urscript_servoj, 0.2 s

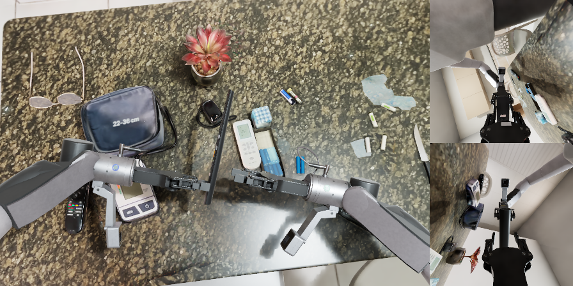R joints 10 63 -45 -103 -75 -25 -45, 333 -56 188, 23 97 11, -35 -2 94, 55. L joints -76 53 110 -92 69 -34 53, 318 21 187, -20 -97 -13, 35 5 -94, 38. Camera 182 3 986, 27 -1 -96, -5 -100 0
servoj([0.1671, 1.0914, -0.7828, -1.8022, -1.3027, -0.4373, -0.7817]) # right
rq_move(56) # right
servoj([-1.3297, 0.9294, 1.9223, -1.6000, 1.2012, -0.5852, 0.9201]) # left
rq_move(116) # left

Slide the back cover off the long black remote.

servoj([0.1875, 1.0525, -0.7887, -1.8097, -1.3004, -0.4405, -0.7401]) # right
rq_move(54) # right
servoj([-1.3197, 0.9149, 1.9191, -1.5704, 1.2208, -0.5725, 0.9683]) # left
rq_move(255) # left
